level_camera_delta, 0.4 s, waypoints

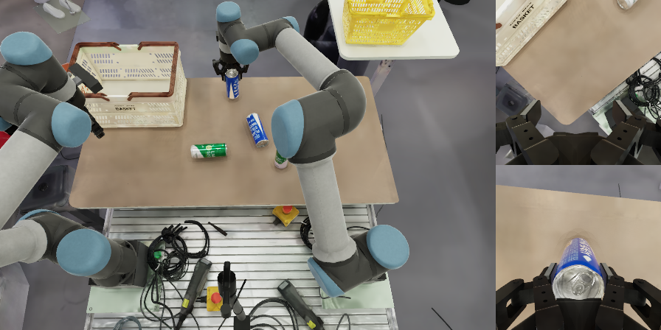R -57 921 824, 0 100 0, 99 0 11, 50. L -441 729 472, -1 100 2, 75 2 -66, 85. Camera 1045, 1 90 43, 100 -1 0

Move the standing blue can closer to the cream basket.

R500510500499500500527 L500500500
